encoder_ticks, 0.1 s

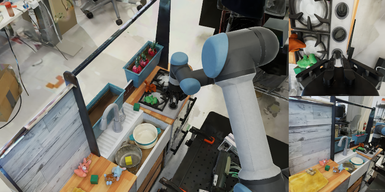R joints -220 -38 95 -147 -90 36, 583 -312 166, 0 0 -100, -97 -24 0, 16. Camera 214 539 1269, 35 -55 -76, -84 -54 0
-453,1617,3129,374,1022,2460,16

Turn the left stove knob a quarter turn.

-452,1619,3128,374,1022,2320,16
